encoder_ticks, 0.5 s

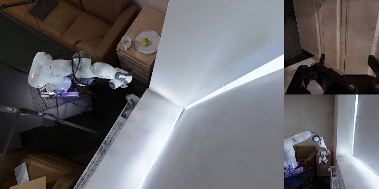R joints -26 64 17 -102 113 155 -82, 602 -23 -125, 56 44 -70, 55 43 71, 89. Camera 535 -617 1452, 7 21 -98, 95 -32 0
1747,2777,2238,885,3336,3814,1120,89

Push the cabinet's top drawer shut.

1744,2741,2234,826,3351,3802,1088,89
